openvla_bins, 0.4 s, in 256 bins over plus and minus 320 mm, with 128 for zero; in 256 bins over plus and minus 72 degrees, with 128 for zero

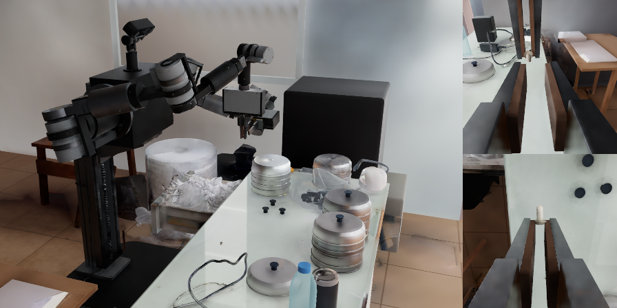R 43 -68 1852, 0 94 35, 94 12 -31, 5. L 59 -82 1905, -37 44 -82, -93 -12 35, 11. Camera 852, 0 -94 -34

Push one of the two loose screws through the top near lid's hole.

128 128 128 128 128 128 9 127 132 122 116 123 131 35
